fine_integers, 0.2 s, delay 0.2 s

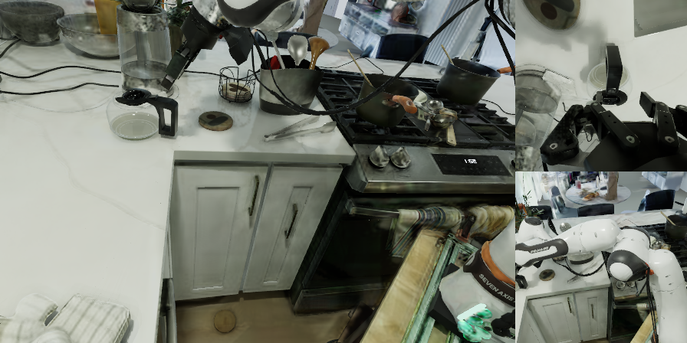R 758 254 160, 40 29 -87, -58 81 0, 62. Camera 215 635 445, 44 -64 -63, -74 -66 15
75818,25357,15986,-8066,25193,2155,6242

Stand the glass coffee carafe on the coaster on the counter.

77315,26057,11908,-7948,25203,2123,6205
